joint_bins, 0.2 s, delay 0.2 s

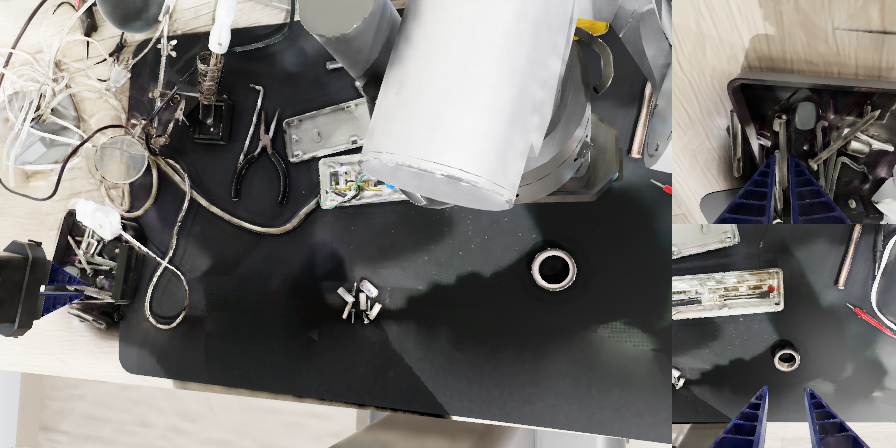R joints -54 -57 47 -127 -74 100 -15, 262 -168 165, 0 0 -100, 1 -100 0, 31. L joints -16 100 -64 -108 85 30 -8, 163 460 32, 0 -1 -100, 99 -16 0, 14. Camera 179 -209 696, 10 38 -92, 3 -92 -38

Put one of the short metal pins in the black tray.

128 128 128 128 128 128 128 74 128 144 130 116 141 128 134 28
